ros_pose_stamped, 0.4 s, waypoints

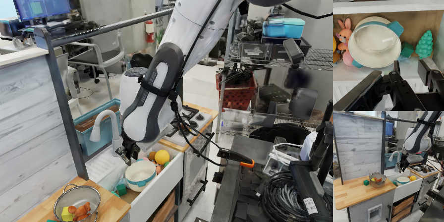R 651 -55 78, 15 -6 -99, 18 98 -3, 32. Camera 279 464 635, 36 -79 -50, -91 -42 0
pose: {position: {x: 0.6513, y: -0.0552, z: 0.0781}, orientation: {x: 0.087, y: 0.993, z: -0.024, w: 0.078}}
gripper: {position: 0.0319}

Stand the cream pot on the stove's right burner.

pose: {position: {x: 0.6702, y: -0.0588, z: -0.0444}, orientation: {x: 0.087, y: 0.993, z: -0.024, w: 0.078}}
